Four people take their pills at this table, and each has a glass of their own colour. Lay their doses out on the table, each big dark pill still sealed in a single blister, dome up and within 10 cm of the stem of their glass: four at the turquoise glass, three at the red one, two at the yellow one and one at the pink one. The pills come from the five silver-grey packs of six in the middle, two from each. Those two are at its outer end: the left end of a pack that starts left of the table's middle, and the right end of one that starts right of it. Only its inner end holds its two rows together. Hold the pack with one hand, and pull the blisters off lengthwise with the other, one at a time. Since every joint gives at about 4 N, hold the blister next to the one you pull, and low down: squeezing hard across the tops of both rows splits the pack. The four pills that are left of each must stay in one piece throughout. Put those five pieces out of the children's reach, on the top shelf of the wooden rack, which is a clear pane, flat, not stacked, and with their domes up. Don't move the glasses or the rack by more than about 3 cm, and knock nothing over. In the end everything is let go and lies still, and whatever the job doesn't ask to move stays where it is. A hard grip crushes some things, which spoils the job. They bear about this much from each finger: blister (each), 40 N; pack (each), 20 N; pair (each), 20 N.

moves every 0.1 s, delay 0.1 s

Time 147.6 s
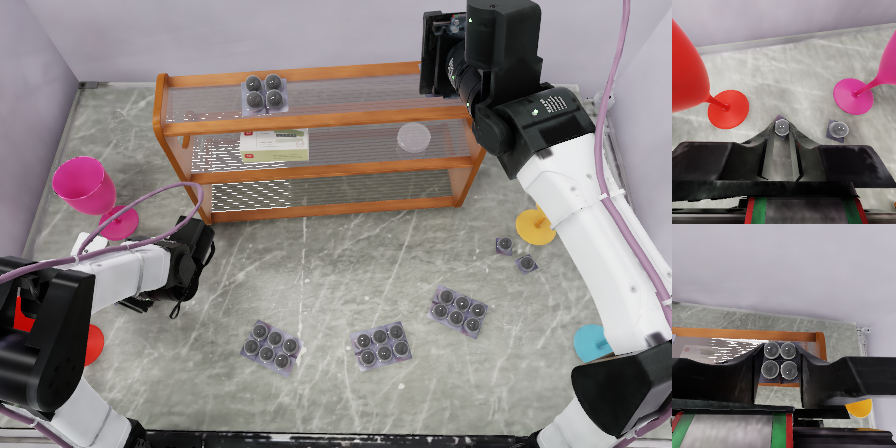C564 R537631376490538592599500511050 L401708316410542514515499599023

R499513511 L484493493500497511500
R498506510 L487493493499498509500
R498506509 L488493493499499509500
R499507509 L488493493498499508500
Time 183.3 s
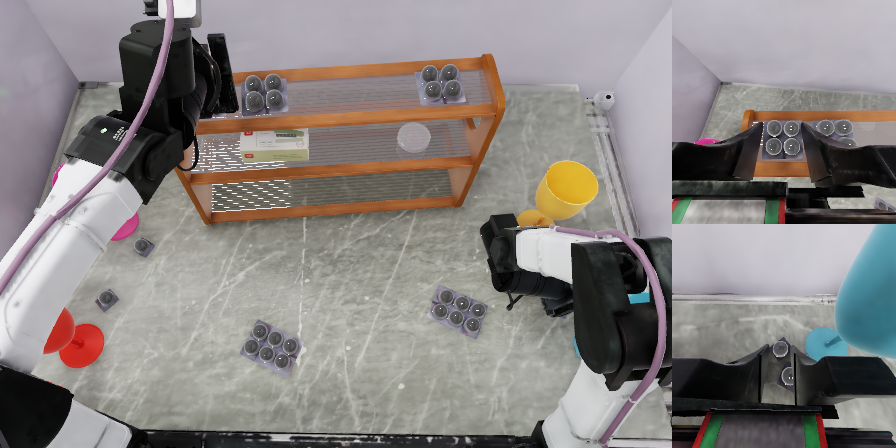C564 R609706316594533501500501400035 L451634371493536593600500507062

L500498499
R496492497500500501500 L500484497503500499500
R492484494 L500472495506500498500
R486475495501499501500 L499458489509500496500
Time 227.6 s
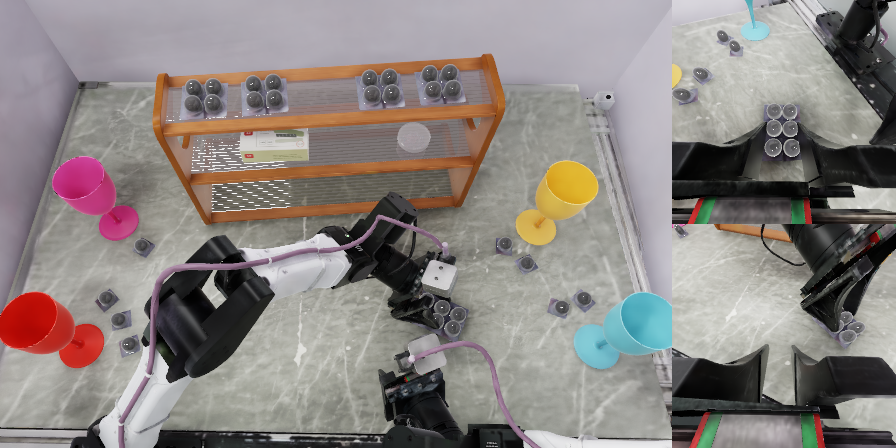C564 R521697285466543583593504536036 L539703308583537458457495410049

R494495525502496501500 L428495500502500496500
R493498527502494501500 L444503498502500495500
R491502527502492501500 L459508498503501494500
R488505524502492501500 L478507499503502495500
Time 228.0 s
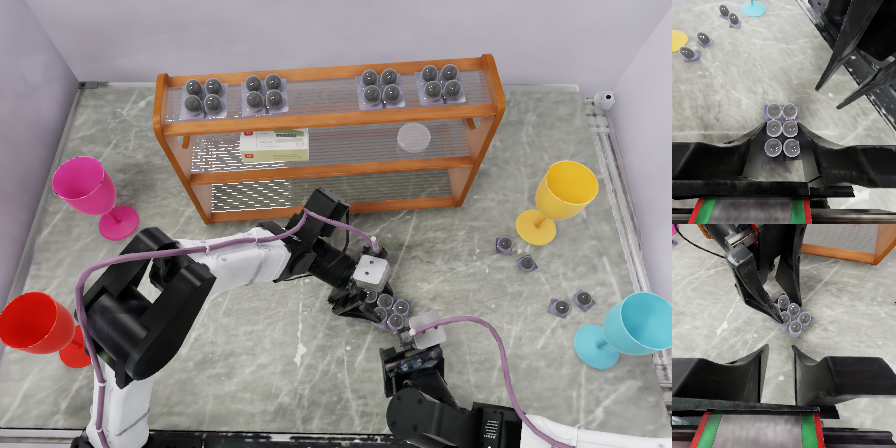C564 R522698294467543584594505534036 L517707309585537462461494408049

R486508520502493500500 L491505500502502496500
R487506514502495501500 L500498502502502496500
R490503510502497501500 L501498501501502497500
R493498507502498502500 L501498501501502497500
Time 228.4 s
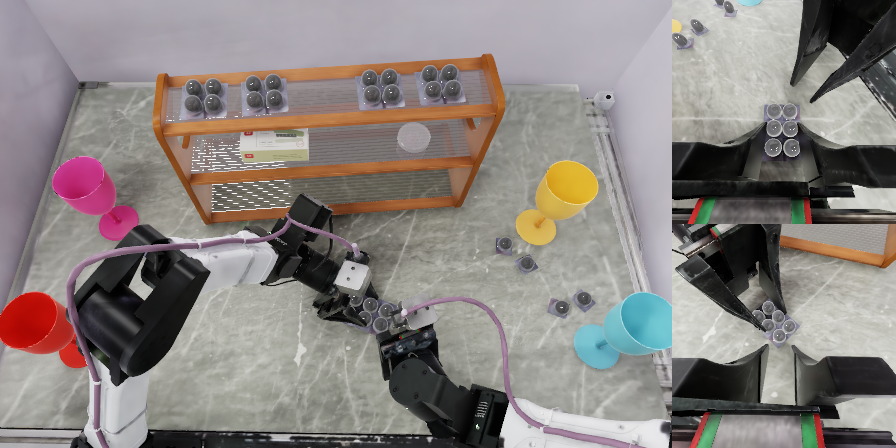C564 R520702299465545582593503537036 L515708309585537462461495408049

R495496505502498502500 L501498501501502497500
R497496504 L501498501500501497500
R498497503 L501498500500501497500
R499498503 L501498500
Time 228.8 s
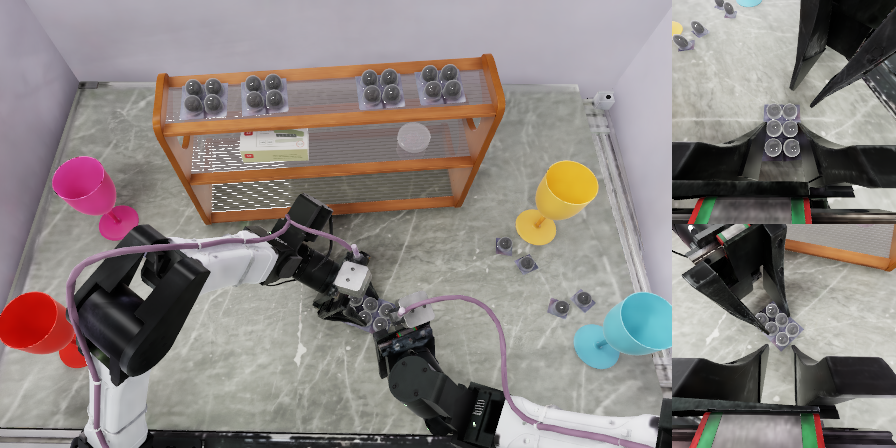C564 R519702299464544582592504538036 L515708309585536462460497408049

R499499503
R499499502
hold
hold
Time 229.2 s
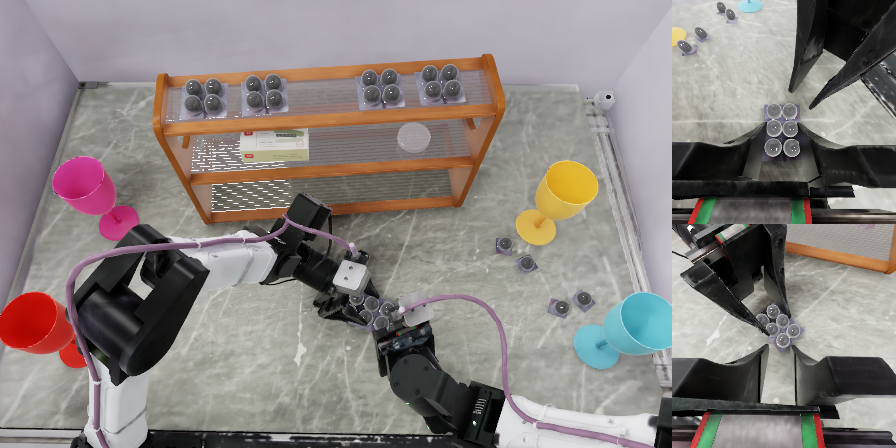C564 R519701300463543582592504539036 L515707309585535461460497409049

hold
L499502500
L499502500
L499502500
L499502500
hold
R499504506 L500502500
R497506510499500498500
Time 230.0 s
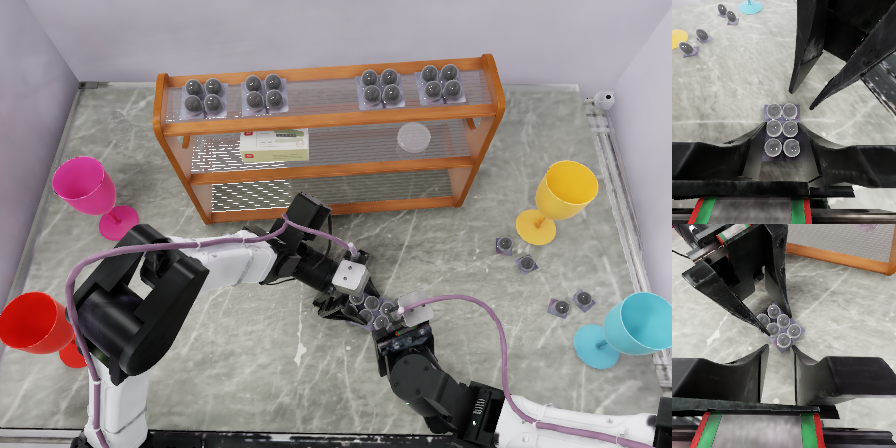C564 R519702300463543582592504539036 L515707309586534461460498409049

R495507513
R492503512500498499500
R488497510501497502500
R488495508501498503500
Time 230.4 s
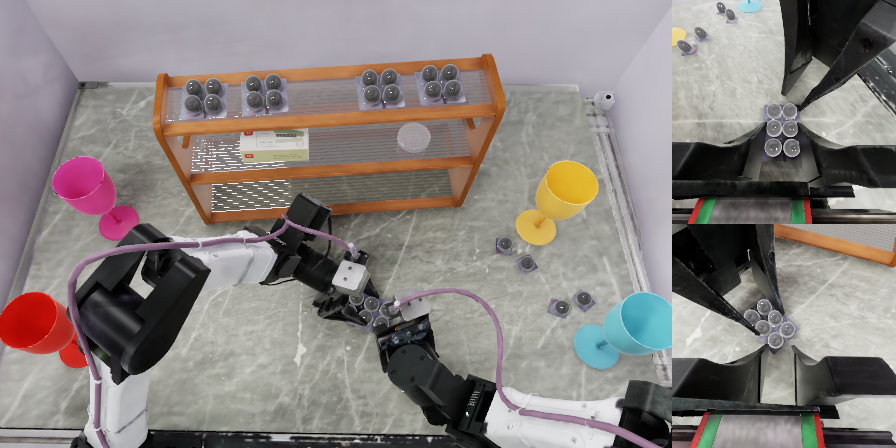C564 R521708303467548581592500538036 L515708309585534461460497409049

R488495507501499503500
R490496506501500502500
R491497506
R492495506
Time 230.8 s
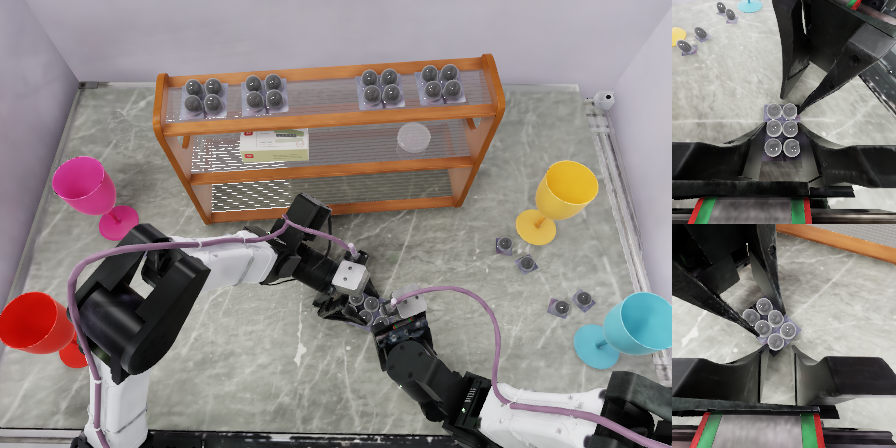C564 R520709303466549580592500539036 L515708309585534461460497409049

R493494506
R493493505
R494493505
R494493504 L501498500
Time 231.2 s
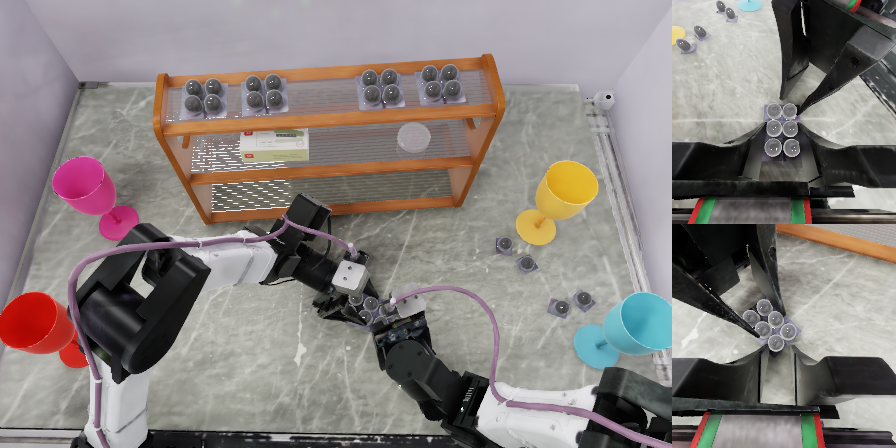C564 R520709304466548581592500539036 L515708309585535461460497409049

R494493504
R494494504
R496495503 L500498501
R498498502 L501498501
L501498501
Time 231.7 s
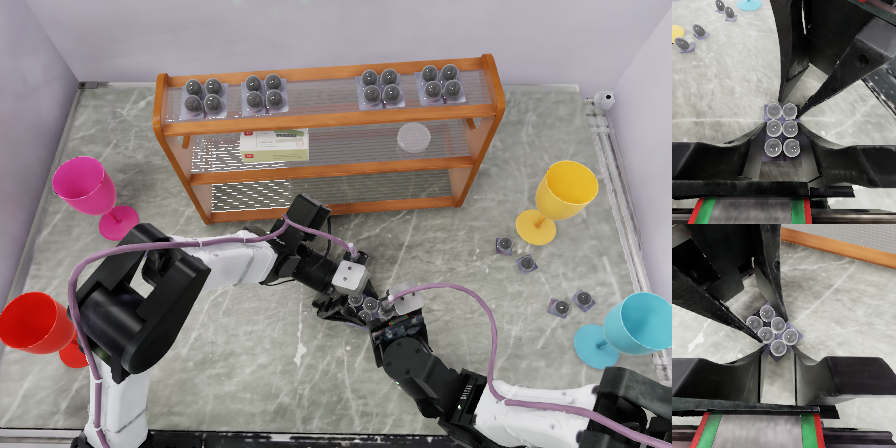C564 R518707305465547581592501539036 L515708309585535461460496409049

L501498501
L500498502
L500498502
R500502500500500498500 L501498501
R499504499 L501498501
R499503499 L501498501
R500502499 L500498502
L501498501
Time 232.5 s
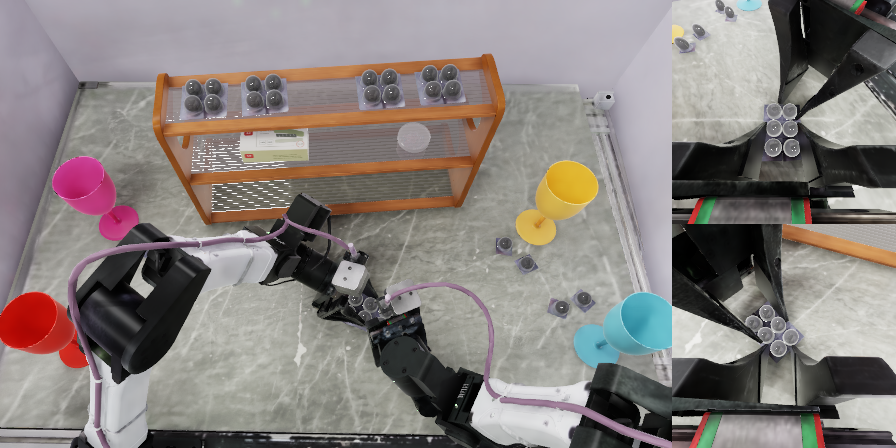C564 R518709305466548581592500539036 L515708309585535461460496409049

L501498501
L501498501
L500498501
L500498501
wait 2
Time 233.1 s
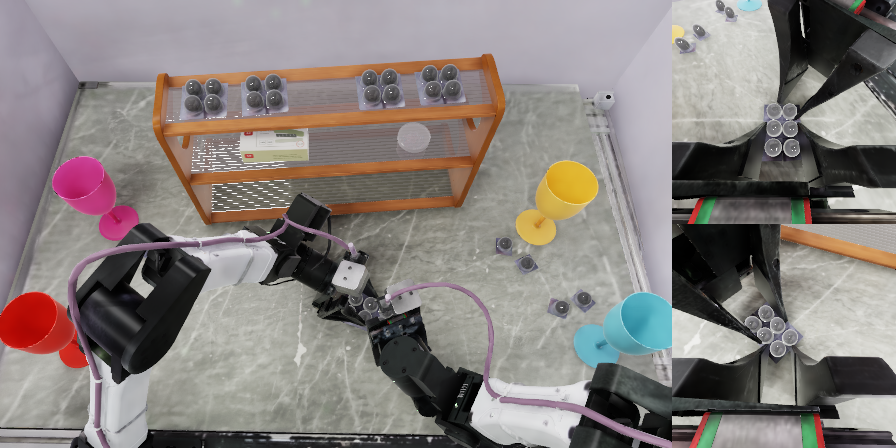C564 R519708305467547581592500538036 L515708309585535461460496409049

hold
hold
hold
hold
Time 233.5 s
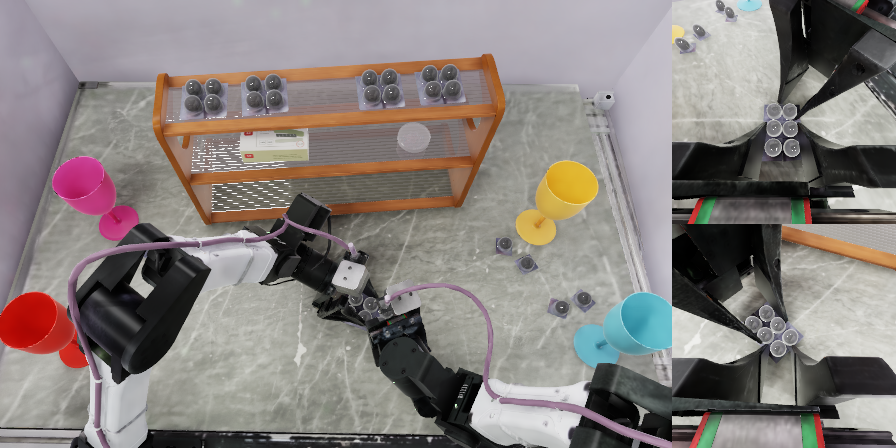C564 R518708305466547581592500538036 L515708309585535461460497409049

hold
hold
hold
hold
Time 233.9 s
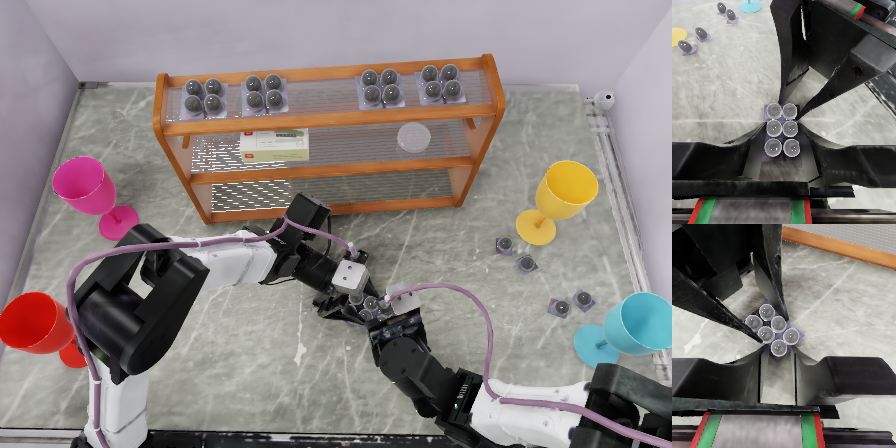C564 R518708305466547581592500538036 L515707309586534461460497409049

hold
R500500500499500500495
R500500500499500500495
R500500500499500500490
R500500500500500500490
R500500500500500500490
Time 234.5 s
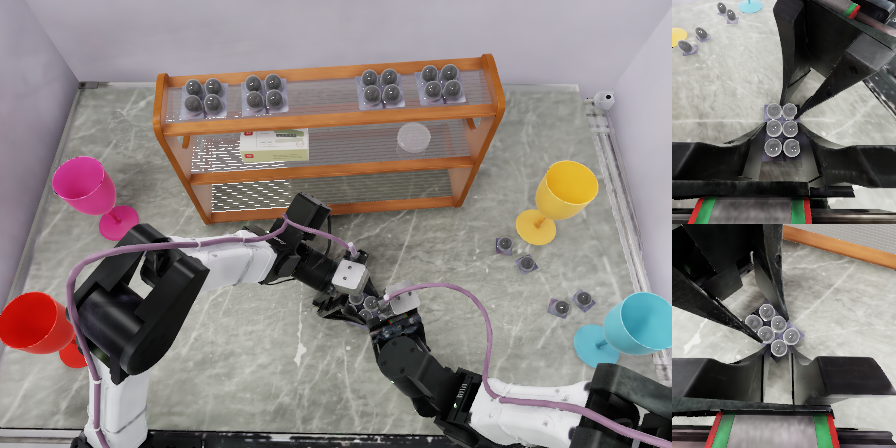C564 R518708305467548581592499538025 L515707310586534462460498409049

R501500500500500500490 L499502499
R501501500500500500490 L499502499
R501501499500500500495 L499502499
R501500500500500500495 L499502499
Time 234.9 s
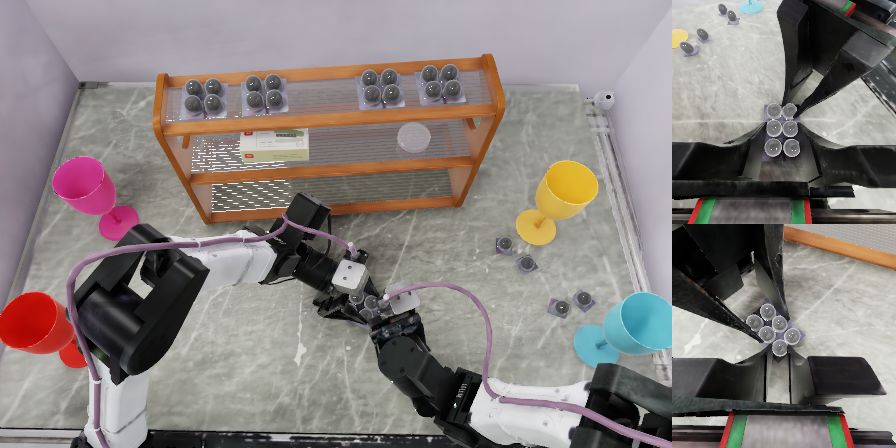C564 R518708305467548581592499538024 L515707310586534462460498408049

R503501498499500500495 L499502499
R505502497499499499505 L499502499
R508501496 L499502499
R512501494 L499502499
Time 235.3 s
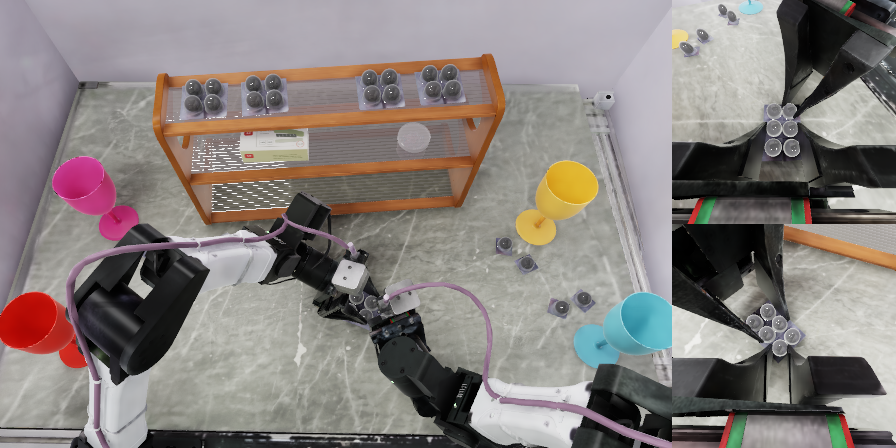C564 R518708305466548581592500539024 L515707309586533461459498409049

R517497493 L499502500
R521495493499501499500 L499504500
R521493495500504498500 L498505503500499503500
R519493497500505498500 L498506503500498503500
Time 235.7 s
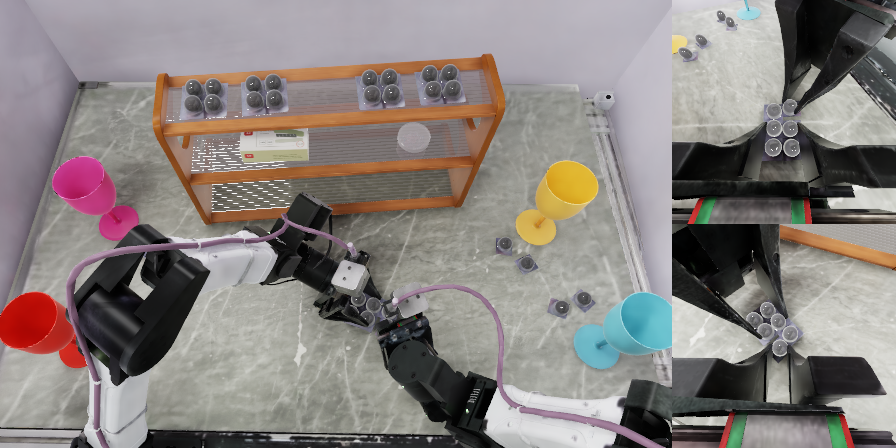C564 R521704303464547581592502540024 L516707309585534461459498409049

R530493499500513497500 L499503502
R543492499500522497500
R565494504502536498500
R582500508504547498500
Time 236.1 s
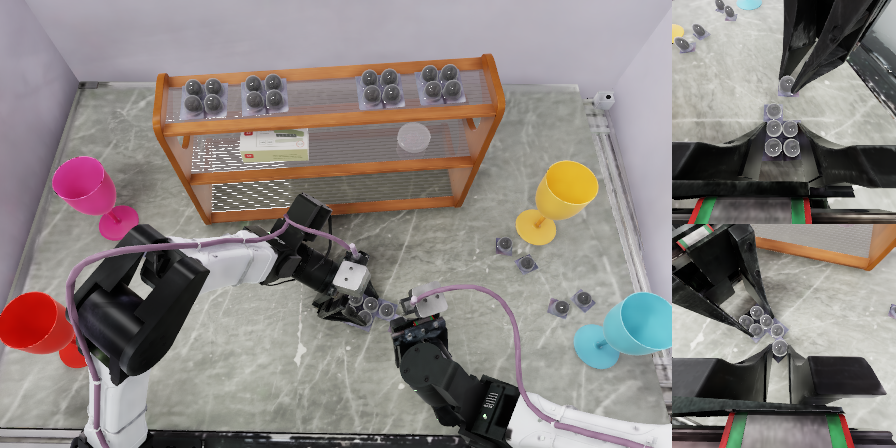C564 R529699303476544586597503526024 L515708309585536462460497408049

R595508509503555496500
R604512509503558495500
R606505504504559495500
R602497499505558496500
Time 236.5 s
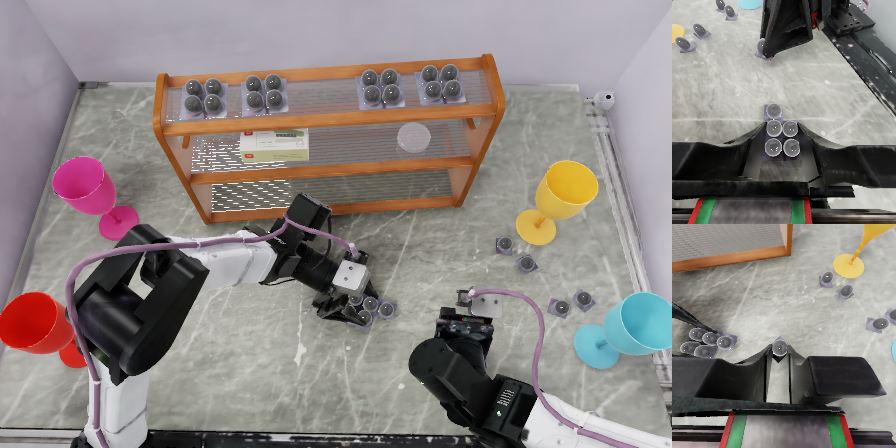C564 R555702305523544587597501474024 L515708309585536462460497408049

R594490492507555495500
R590488487508553494500
R578498486508546493500
R567507488508539493500
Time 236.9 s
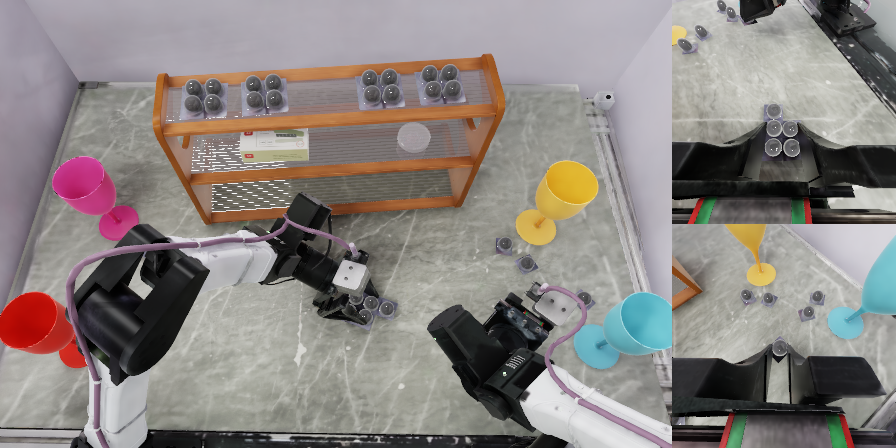C564 R580700304566540564569503428024 L515708310585535462460498408049

R546514491504525493500 L500499498
R529515494502514493500 L500499498
R516510496502506495500 L500499498
R512508494501503495500
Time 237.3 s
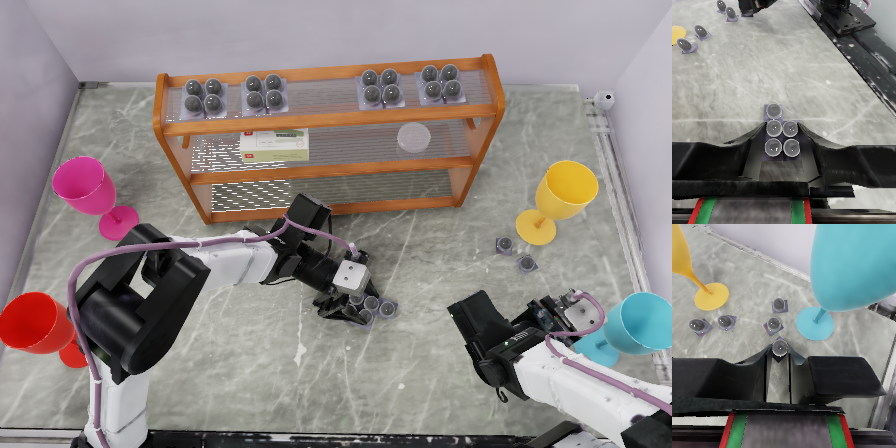C564 R590705303578537550553502415024 L515708310585535462460497408049

R511503494500503495500
R510501494499502494500
R510501494498502494500
R510500493499502494500
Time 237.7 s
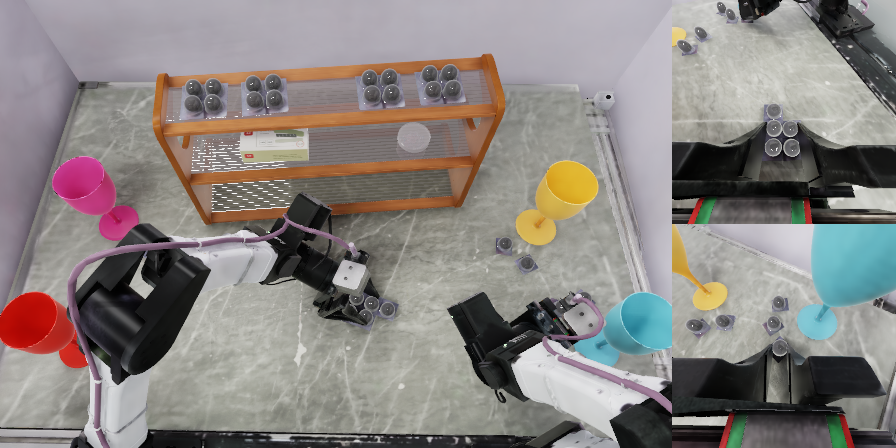C564 R590706303578537550552504415024 L515708309585535461460497409049

R510500493498502494500
R511500492498502493500
R509500493498502494500
R507499494498501495500
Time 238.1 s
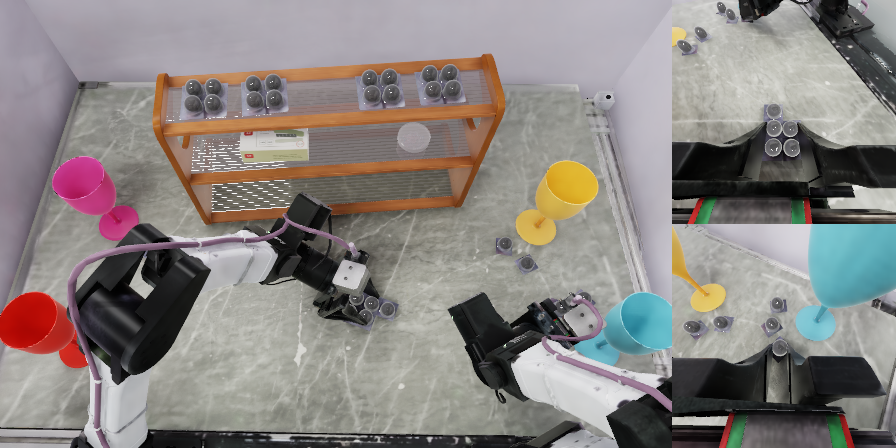C564 R592707302580535549551502414024 L515708309585535461460497409049

R503499497
R502499499
hold
hold
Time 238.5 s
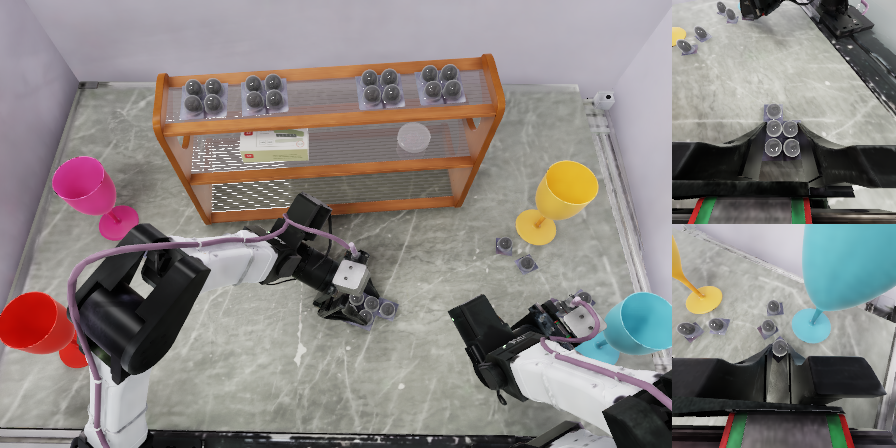C564 R593706302581533548551501414024 L515708309585535461460497409049

hold
hold
R499500500500500501514
R499500500500500501512
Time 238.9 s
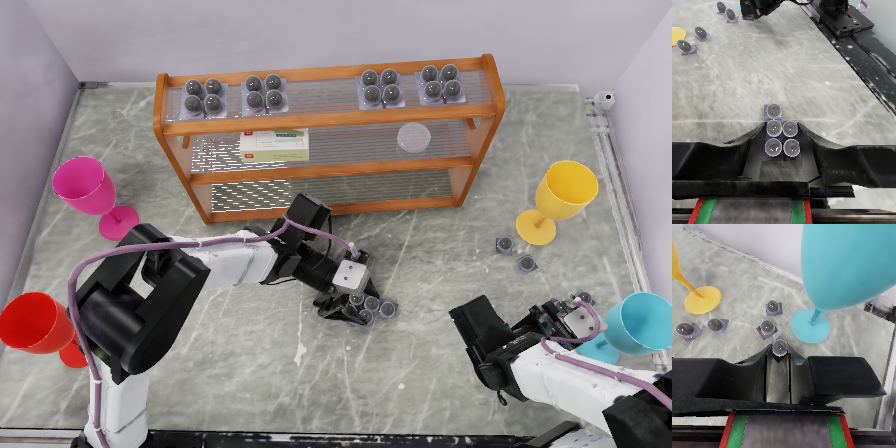C564 R593706302581533548551500414030 L515708309585535461460497409049

R499500500500500501510
hold
hold
hold
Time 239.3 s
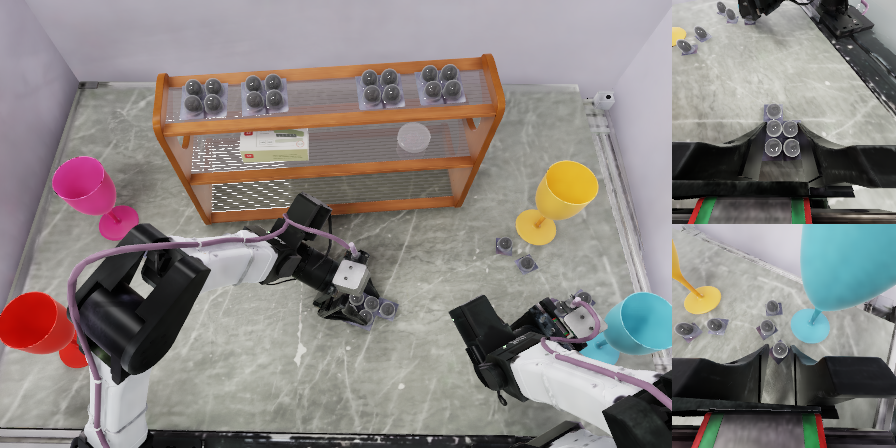C564 R593706301581533548551500414035 L515708309585535461460497409049

R500491499508500505500
R500481497517500510500
R499475494517499509500
R497475492511499506500
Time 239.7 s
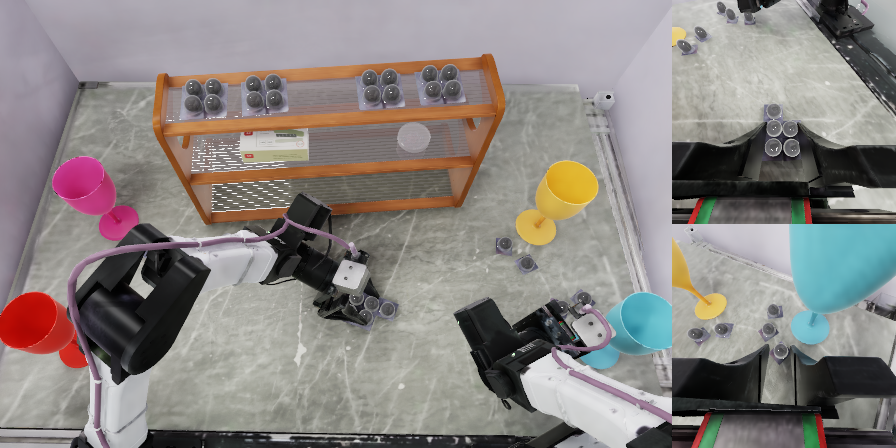C564 R593701301579531552550516415035 L515708309585535461460497409049

R494488491501498502500
R491496492496497501500
R472497500494487503500
R453497507492477505500
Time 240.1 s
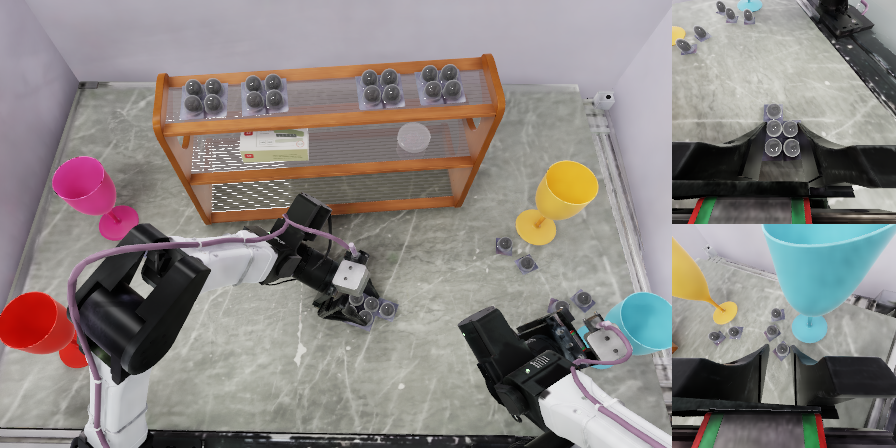C564 R591698299577532555553517417035 L515708309585535461460497409049

R437501515490466507500
R432506519488461507500
R425511518486456503500
R416513518487450500500
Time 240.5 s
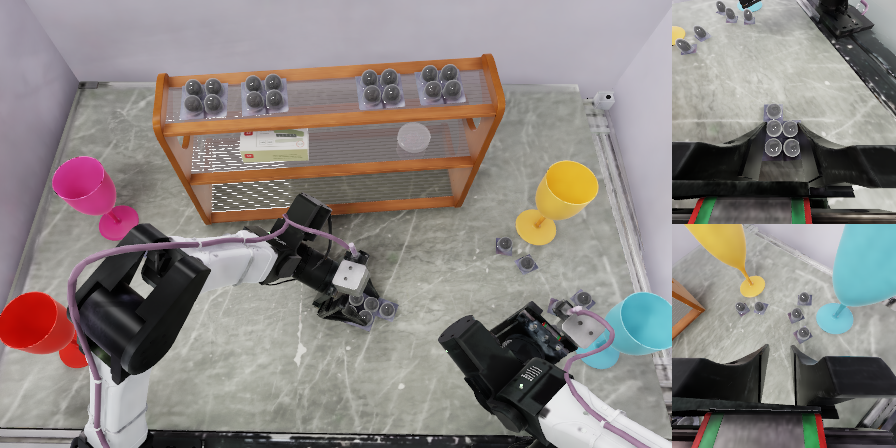C564 R575697303553541574576515437035 L515708309585535461460497409049

R407511511489445496500
R403505505493442495500
R403497498497439495500
R405491494501437496500
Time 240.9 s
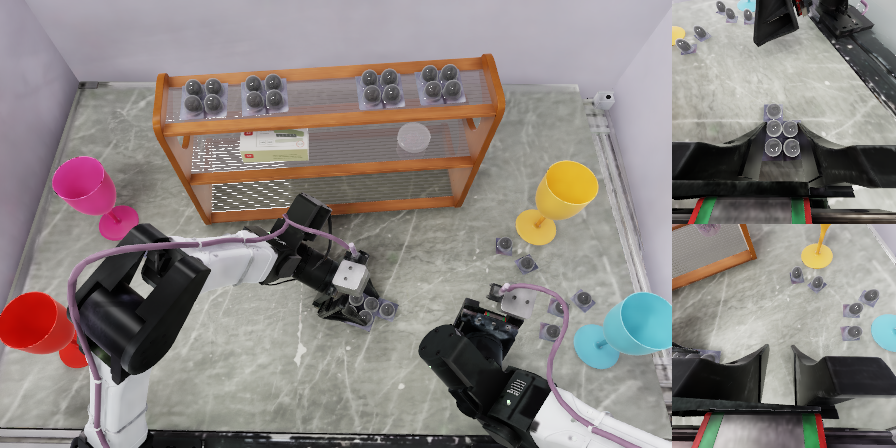C564 R551701305514548587598504482035 L515708309585535461460497409049

R412490495504439498500
R416490497506441500500
R430495503506454502500
R443498508505465503500
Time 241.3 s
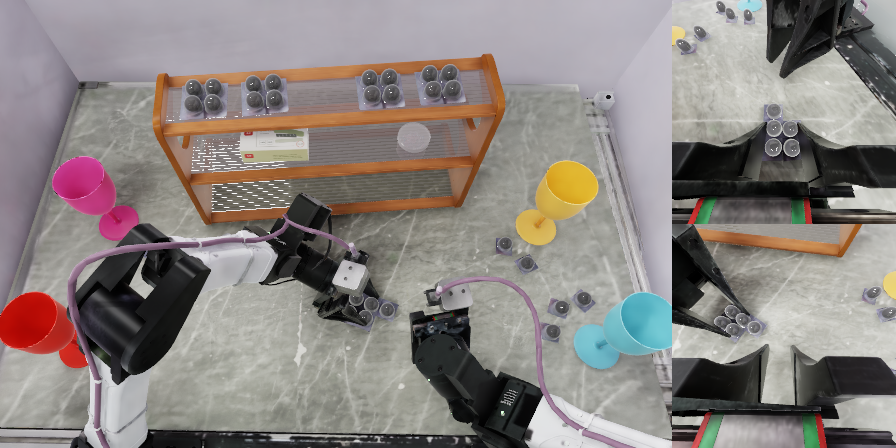C564 R531702304474551582595499531035 L515708309585535461460497409049

R458497512505478505500
R466494513505485507500
R468491514506489509500
R470491515506492510500
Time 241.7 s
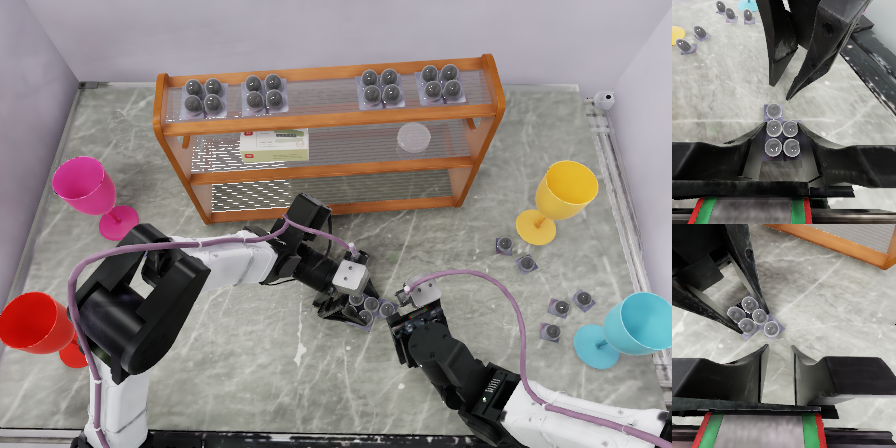C564 R527707306465553577590497543035 L515708309585535461460497409049

R472492515506493510500
R473493515506494510500
R476492513506494509500
R480496509504495507500
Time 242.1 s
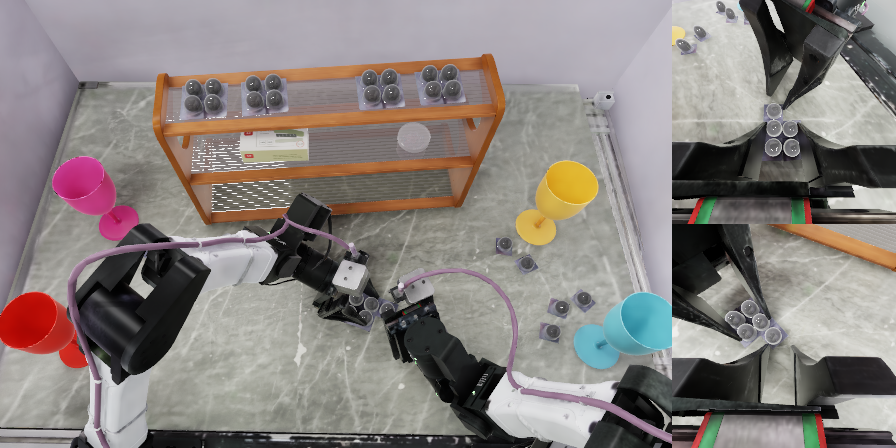C564 R524710309463551578590499543035 L515708309585535461460497408049

R484496505503495505500
R486496504502495504500
R488496502501495503500
R489496502501495503500
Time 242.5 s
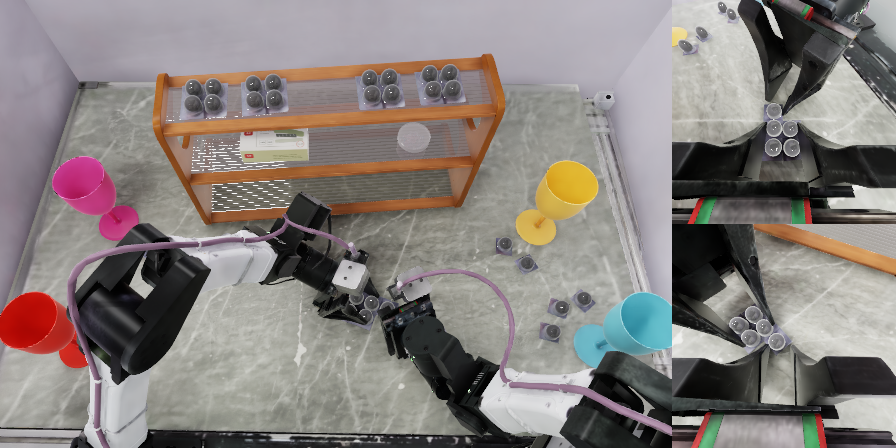C564 R523710310462549579590500544035 L515708310586535462460498408049

R489496502501495503500
R489496502501495502500
R490496501501495502500
R491496501501496502500
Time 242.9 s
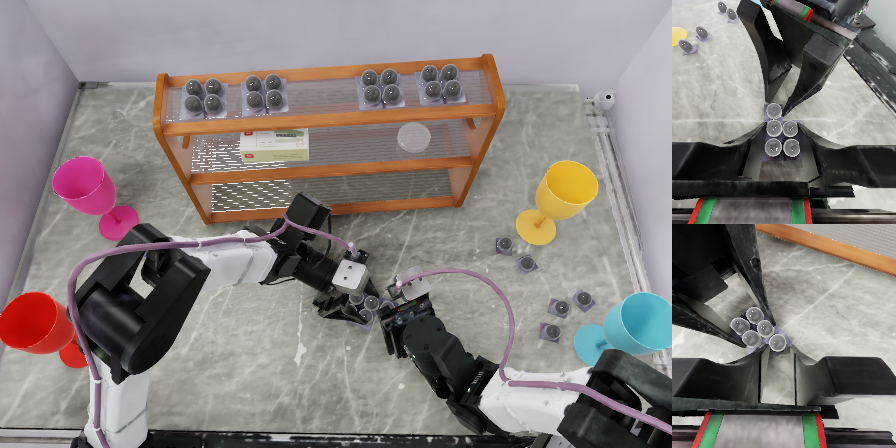C564 R522710310460549578589500546035 L515708310586535462460498408049

R493496500501498502500
R494496501
R495496501
R497496502
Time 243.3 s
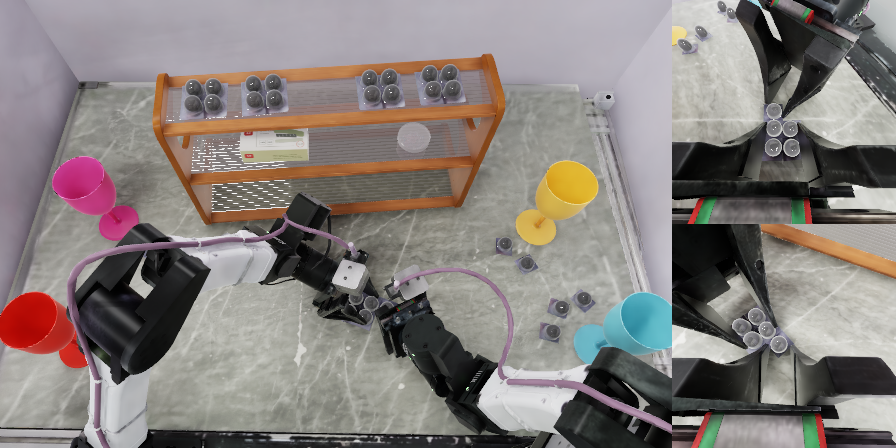C564 R521710310459548578589500546035 L515708310586535462460497408049

R497496502
R498496502
R498496502
R498496502
R498496501
R498496501
R498497501
R498497501
R498497501
R498497501
R499498500
R499498500
R499498500
R499498500
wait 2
R499497502
R498496503501500501500
R498496503
R498496503
R498496504
R498496503
R498496503
R498496503
R498496503
R499497503
hold
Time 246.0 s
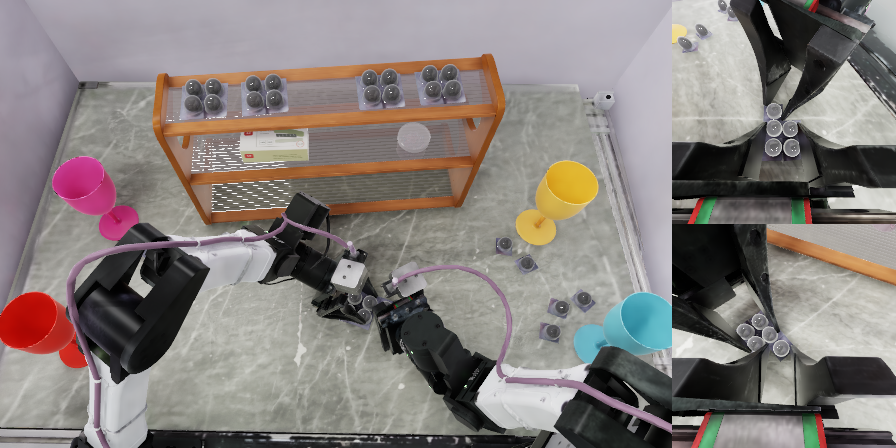C564 R518706312457544579588503547035 L515708310586535462460497408049

R508509496498501497500
R508511494497501496500
R508511494497501496500
R509511495497501496500
R509511496498501496500
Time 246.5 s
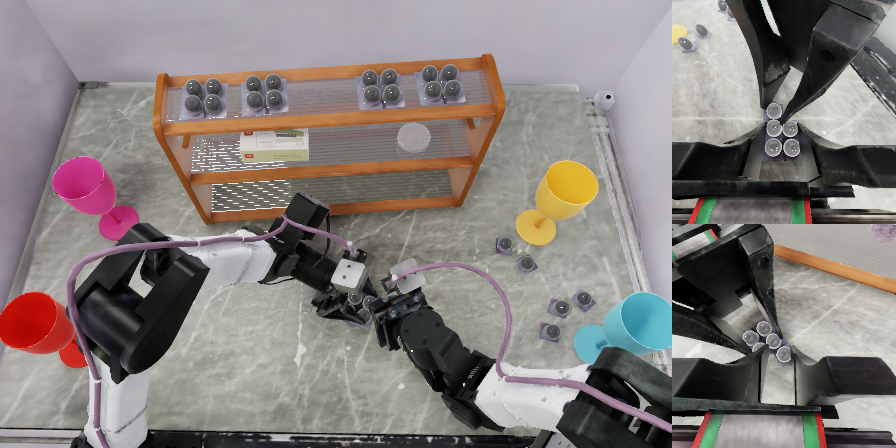C564 R518706312456544579588503547035 L515708310586535462460497408049

R508509496498501497500
R505506498
R503503500
R502502501
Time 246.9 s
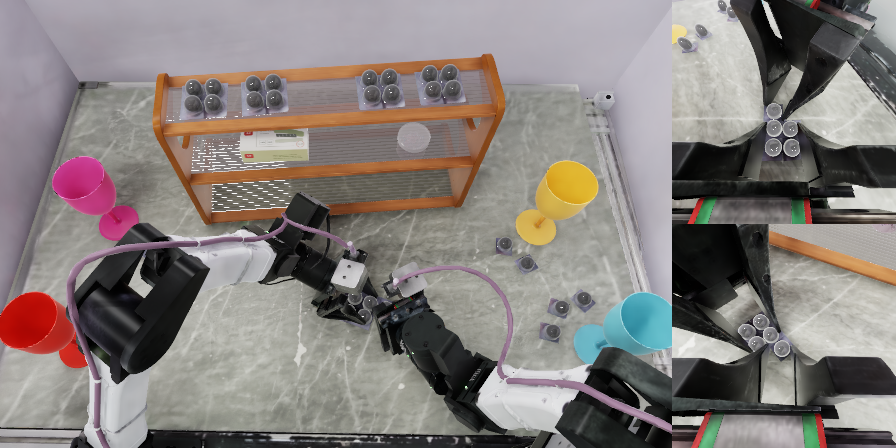C564 R520708311457546578588502547035 L515708310586535462460497408049

R501501500
R501501500500500499495
R501501500500500499495
R501501500500500499490
R500501500500500500490
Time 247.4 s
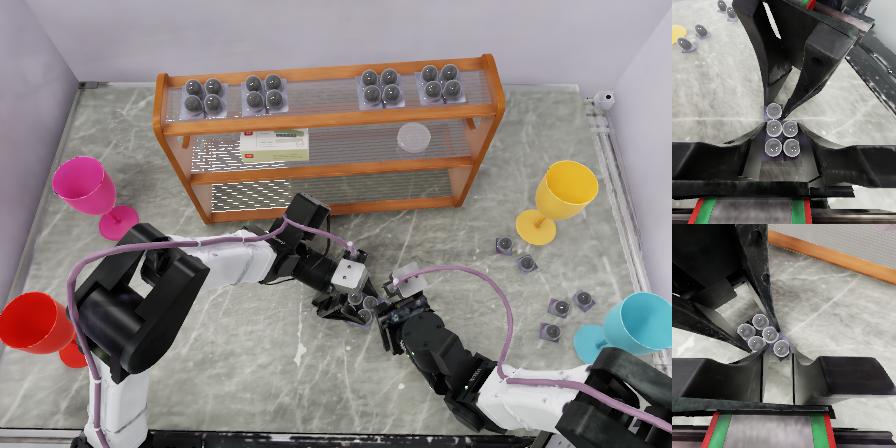C564 R520708311458546578588501547027 L515708310586535462460497408049

R500500500500500500490
R498500500500499500490
R498500499500499500490
R498500499500499500495
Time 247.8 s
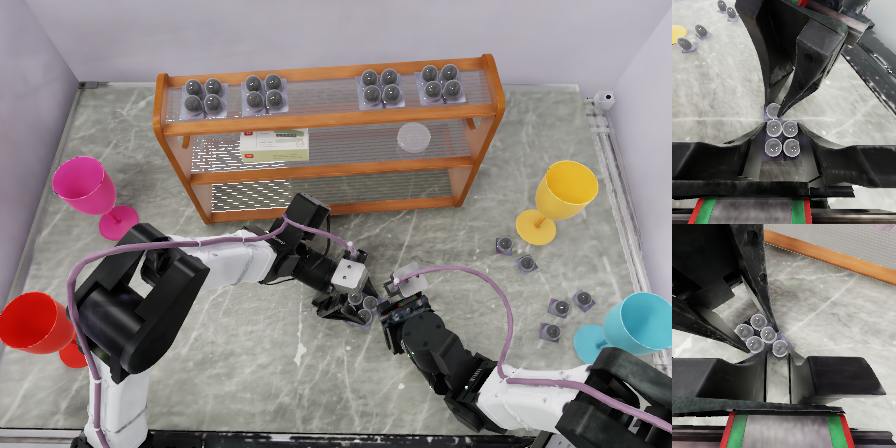C564 R520708311459546578589501546023 L515708310586535462460497408049

R498500500500499500495
R500501499499499500495
R502502498499498500505
R505501495
R508500493
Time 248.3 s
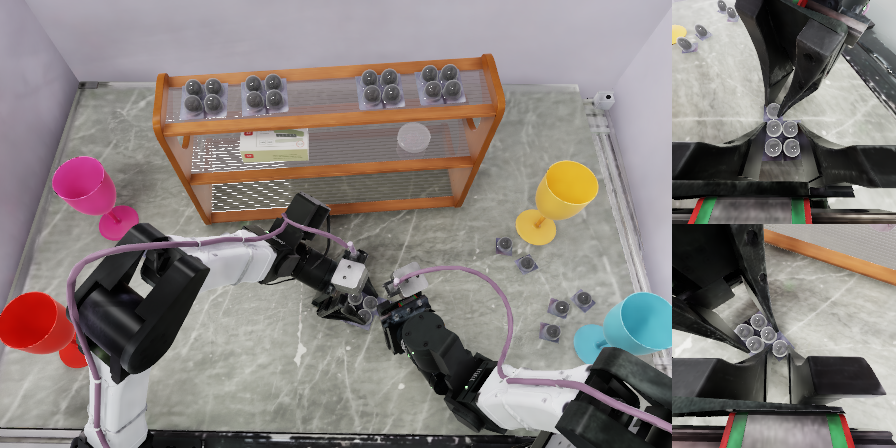C564 R520708311458546578588502547023 L515708309586535461460497408049

R513496492
R517493492499500498500 L499499502
R518491494499503498500 L497492507501497501500
R517491497499505498500 L494485510502495503500
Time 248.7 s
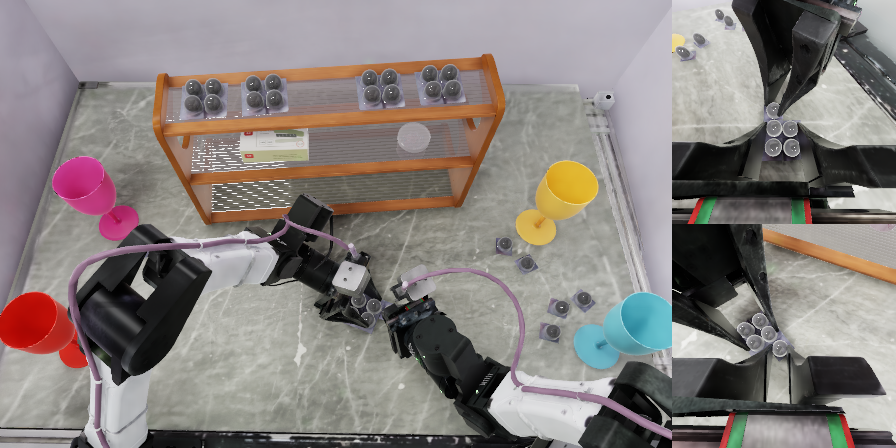C564 R523706309456546577587503548023 L516706308586531459457497410049

R525488497499513498500 L490467518503486506500
R531484496499519498500 L488448522502478507500
R550485495499533498500 L487435526501465508500
R564489494499544498500 L489431531500455508500
